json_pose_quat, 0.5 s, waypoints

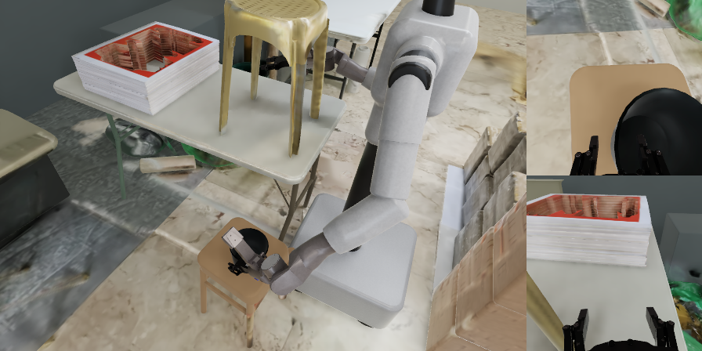R 570 -235 868, 95 16 -27, 16 -99 0, 70. L 300 471 532, 66 -32 -68, -25 -95 20, 46. Camera 2 953 1483, 30 -65 -70, -89 -46 5
{"right": {"position": [0.570, -0.235, 0.868], "rotation": [0.050, -0.793, -0.064, -0.603], "gripper": 0.070}, "left": {"position": [0.300, 0.471, 0.532], "rotation": [0.140, 0.914, -0.080, 0.372], "gripper": 0.046}}

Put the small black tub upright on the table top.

{"left": {"position": [0.300, 0.471, 0.531], "rotation": [0.139, 0.912, -0.081, 0.378], "gripper": 0.000}}
